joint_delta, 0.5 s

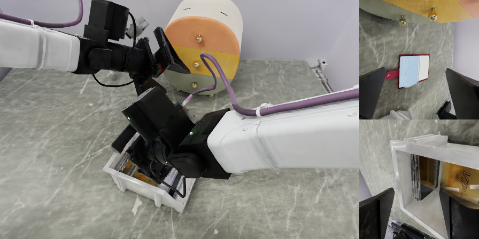R joints 57 102 57 -2 12 82, 251 77 73, 54 45 -71, -29 -70 -66, 72. L joints -25 115 80 1 26 -46, 442 -7 140, 50 -71 -49, -13 -62 77, 91. Camera -14 -20 501, 66 -1 -75, 1 -100 3

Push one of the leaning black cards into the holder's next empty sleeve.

R495462428576505502473 L500500500500500500501
